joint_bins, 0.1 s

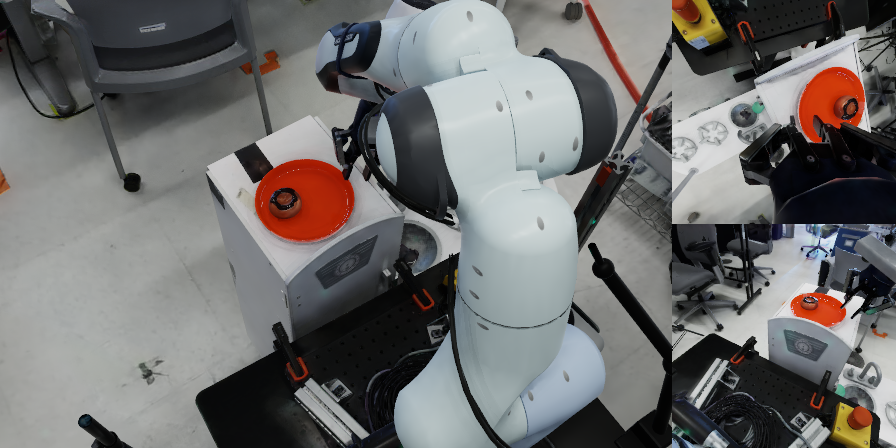R joints -5 14 -13 -125 25 128 -19, 504 -98 59, -6 32 -94, 28 91 30, 36. Camera -154 296 1068, 48 -26 -84, -47 -88 0

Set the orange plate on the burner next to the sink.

128 130 128 128 130 130 127 105
